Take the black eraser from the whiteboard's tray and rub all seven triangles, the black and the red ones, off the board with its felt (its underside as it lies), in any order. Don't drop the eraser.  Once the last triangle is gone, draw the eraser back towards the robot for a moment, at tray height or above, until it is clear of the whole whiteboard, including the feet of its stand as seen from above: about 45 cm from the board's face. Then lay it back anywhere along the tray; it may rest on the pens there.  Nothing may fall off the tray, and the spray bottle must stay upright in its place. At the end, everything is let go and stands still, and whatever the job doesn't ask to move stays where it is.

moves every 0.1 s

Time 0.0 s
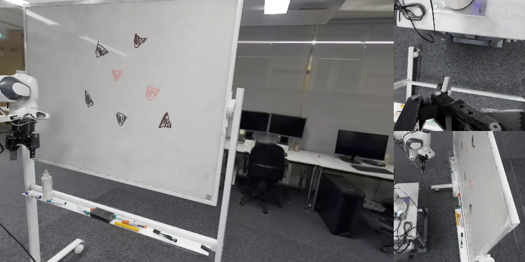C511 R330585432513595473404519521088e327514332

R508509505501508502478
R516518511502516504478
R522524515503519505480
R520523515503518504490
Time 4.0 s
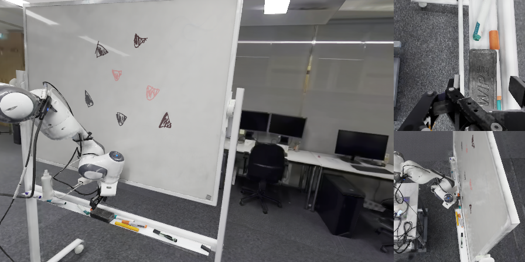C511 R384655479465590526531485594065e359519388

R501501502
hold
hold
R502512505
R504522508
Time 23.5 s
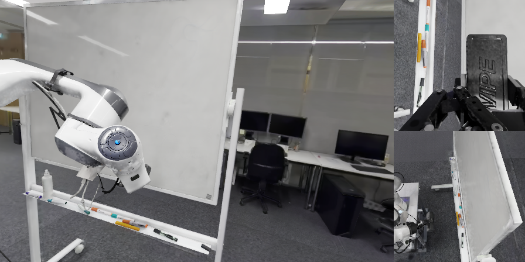C511 R445572410481553583516419556050e342510345

R493514469490500503490
R494513470491500503490
R493512469492500503490
R493515469491500503490
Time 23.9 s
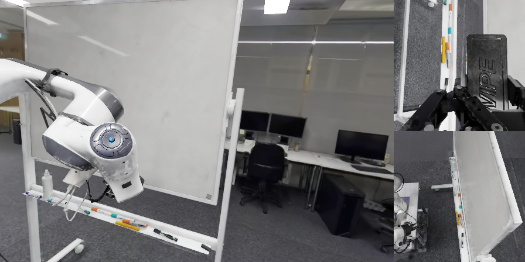C511 R443578398479562575520427566050e340510344

R494514470491500502490
R493513470491500503490
R493514469491500503490
R494513470491500503490
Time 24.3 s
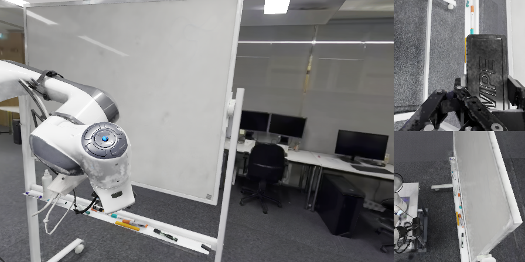C511 R440584385476571567522437575050e340510344

R494513470491500503490
R494514469491500503490
R494513469492500503490
R494513469491500503490
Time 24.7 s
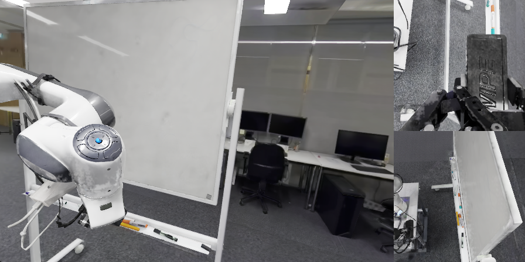C511 R437590373473577558524448582050e340510344

R494513470491500503490
R495513472492500502490
R497508483495500501490
R498506486496500501490
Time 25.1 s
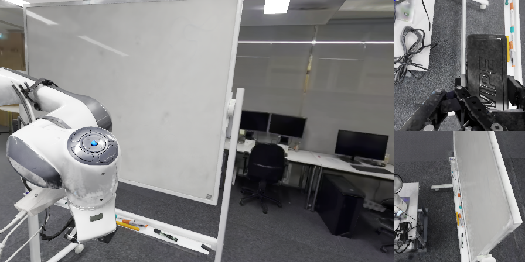C511 R435594363471582550525456586050e340510344

R498506487495500501490
R498507484495500502490
R498506488497500501490
R499505491498500501490
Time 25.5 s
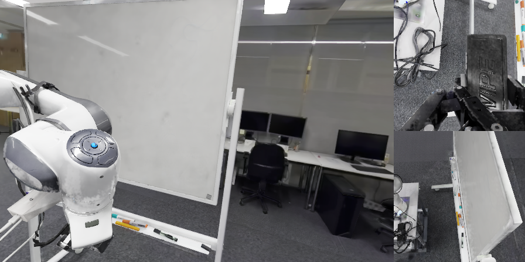C511 R434596358470584546526461588050e341510344

R499503492498500501490
R499503493497500501490
R500503492
R500503492498500500490
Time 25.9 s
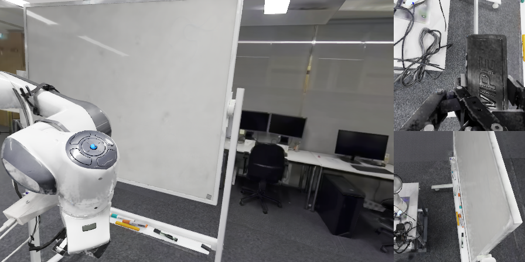C511 R434597356469585543526464589050e341510344

R500503493
R500502497
hold
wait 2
R498505513498500501490
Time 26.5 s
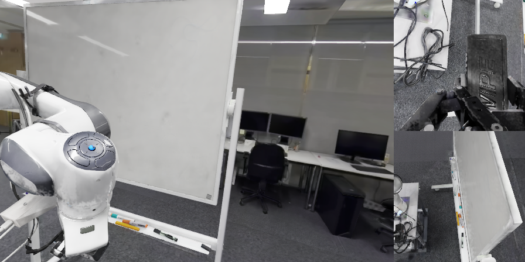C511 R434598355469585543526465590050e341510344

R495510527
R494513535
R493512533499501499490
R492511531499501500490
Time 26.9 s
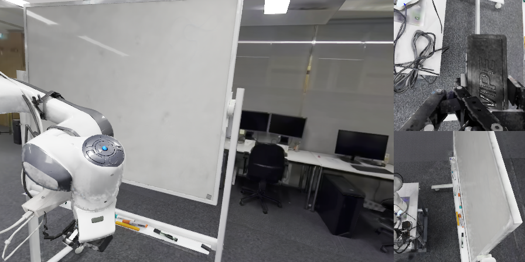C511 R431603368468586540526467591050e338510345

R493511533
R494512533498501500490
R493512532
R492511533
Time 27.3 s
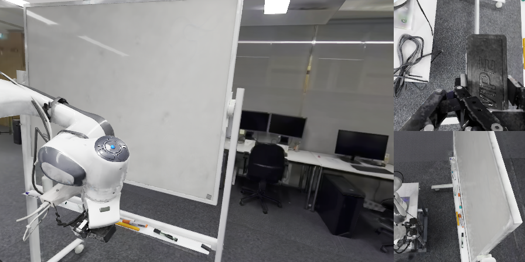C511 R428608381468587538526469591050e337510345

R492512532499501500490
R492513531
R492512532
R492512532500501501490
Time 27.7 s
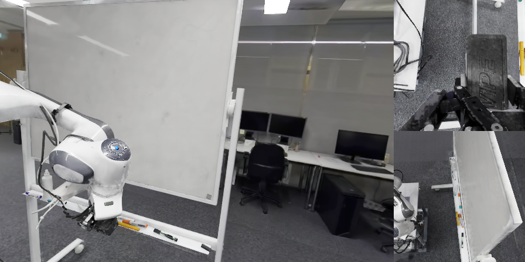C511 R424613394467587537527470592050e337510346

R492512532
R492513532499500500490
R492513532
R490512532
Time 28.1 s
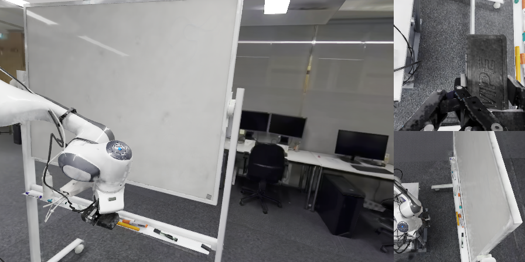C511 R420618406467587536526471592050e338510348

R491513531
R491514531
R490514532
R489513531499501501490
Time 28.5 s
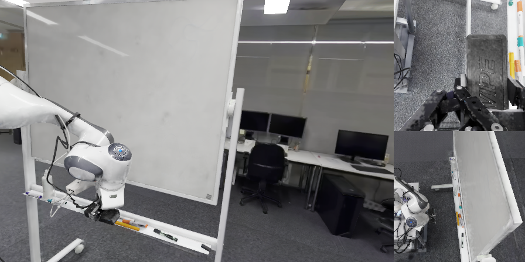C511 R416624419467587536527472592050e341510351

R489514531
R490514531
R490513531
R488514530
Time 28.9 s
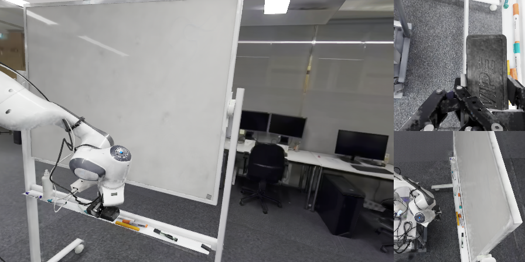C511 R410630432466587536527473592050e345510357

R487514530501500499490
R487515529
R487515529
R486515529501501500490
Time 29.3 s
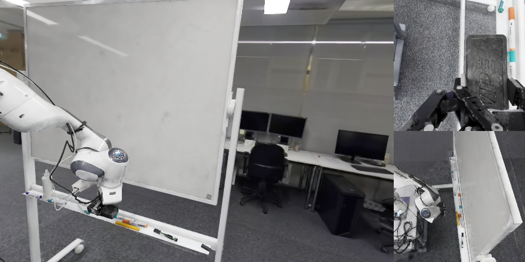C511 R405635442467587536526472592050e348510361

R486514529
R485515529502501500490
R486515529
R486515529502500500490
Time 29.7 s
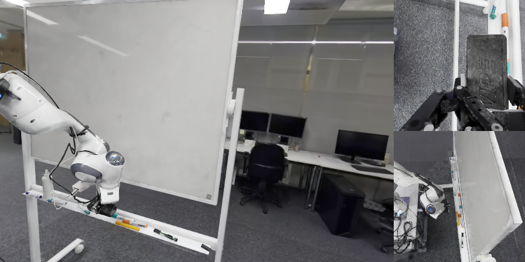C511 R399642454467587538527470592050e351511368

R485515529
R485515529502501499490
R485515528
R485516528502500499490
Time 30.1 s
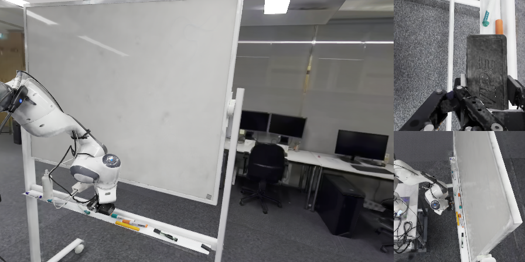C511 R392648465468586539526468591050e354513375

R486516529
R487516528502501500490
R489520527
R492523526
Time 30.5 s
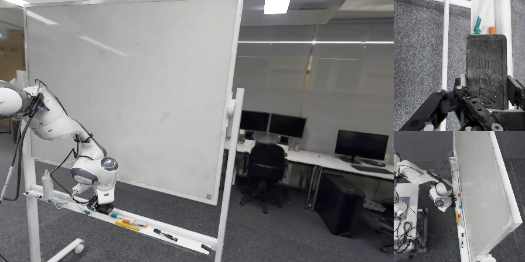C511 R387655475468586541527467590050e357517384

R495524526501500500490
R499523522
R501519516
R502516511
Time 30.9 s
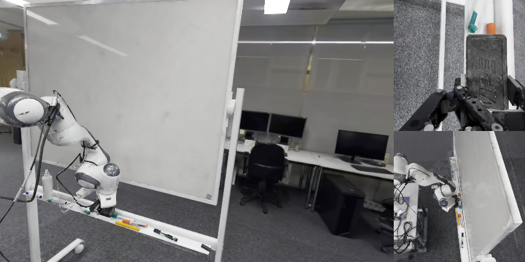C511 R386664482468585541526466590050e362523394

R501513510
R501510509
R501508507
R501507506
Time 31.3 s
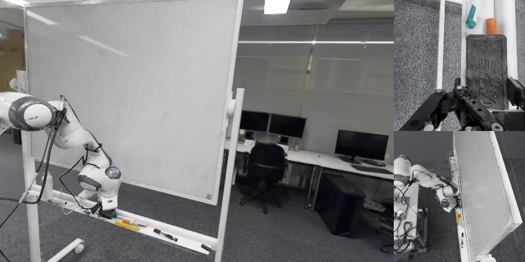C511 R386668485468585541526466590050e364526397

R500504504
R500504504
R500505503
R501508504
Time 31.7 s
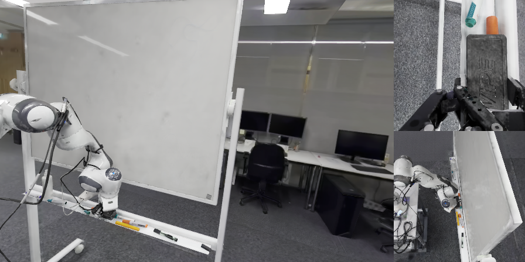C511 R386670486468585541526466590050e365527399

R501507504
R501503504
R500500502
hold
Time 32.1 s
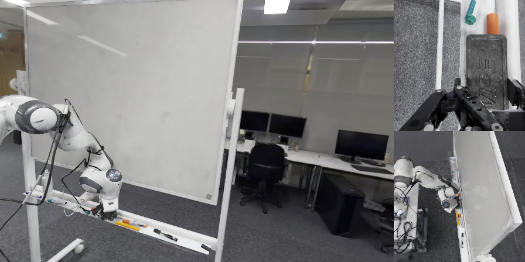C511 R387672487468585541526466590050e366528400

hold
R499500501501500500518
R500500501501500500518
R500500500500500500518
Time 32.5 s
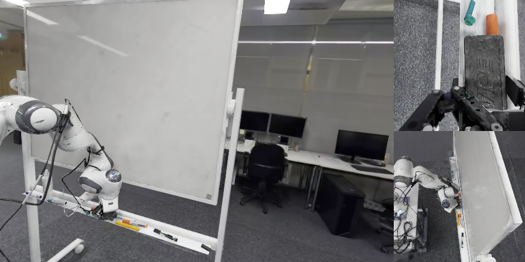C511 R387672487468585542527465590060e366528400

R500499499500500500512
R500496498
R499493498
R497478492
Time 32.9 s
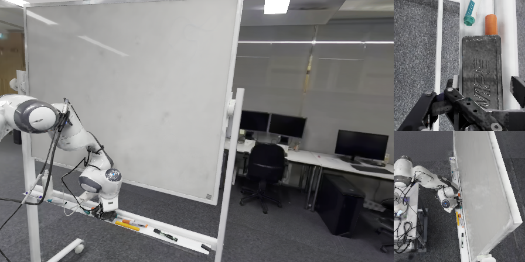C511 R387670486469585542527465590068e364526398

R495466486
R492454476500500500520
R490452470500500500520
R489457466499500500518
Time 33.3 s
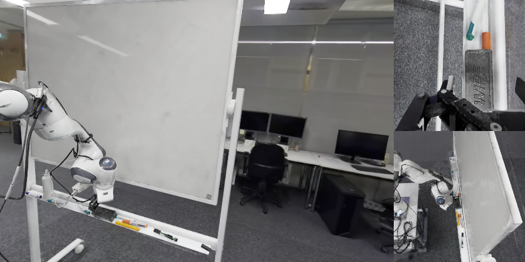C511 R384652477469585543527465590083e356517384

R489460465499500501509
R493478477
R497493491
R500504501
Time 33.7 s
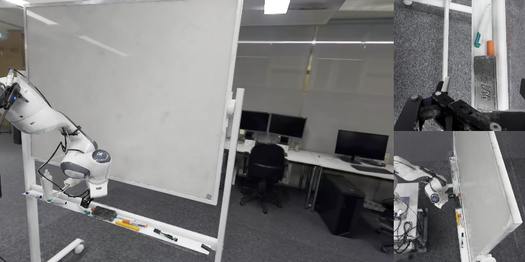C511 R382644470468585542527466590088e349512373

R501503502
hold
hold
hold
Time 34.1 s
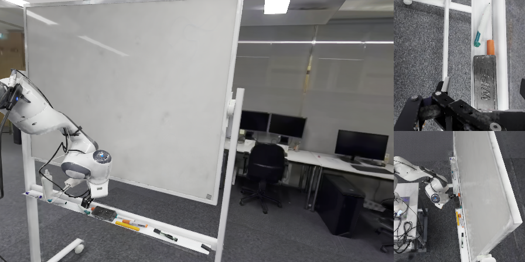C511 R382645470469585542527466590088e349512373

hold
hold
hold
hold
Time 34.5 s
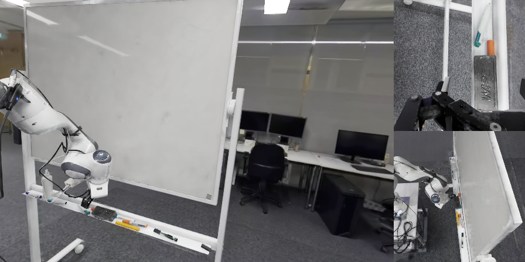C511 R382645470468585542527466590088e349512373

hold
hold
hold
hold
